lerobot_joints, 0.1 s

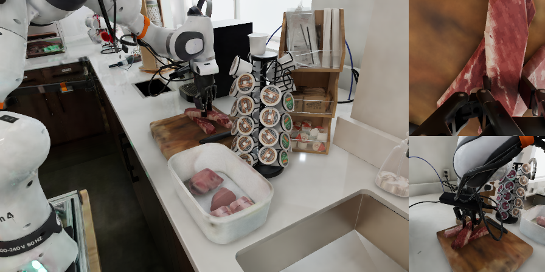R joints 51 34 -26 -98 18 128 73, 588 320 69, 0 0 -100, 82 57 0, 40. Camera 199 -550 512, 34 80 -50, 90 -43 -8
{"j1.pos": 51.4, "j2.pos": 33.9, "j3.pos": -26.3, "j4.pos": -98.3, "j5.pos": 17.7, "j6.pos": 128.1, "j7.pos": 72.8, "grip.pos": 45}

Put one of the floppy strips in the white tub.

{"j1.pos": 51.8, "j2.pos": 32.7, "j3.pos": -26.8, "j4.pos": -98.2, "j5.pos": 17.0, "j6.pos": 126.8, "j7.pos": 73.1, "grip.pos": 0}
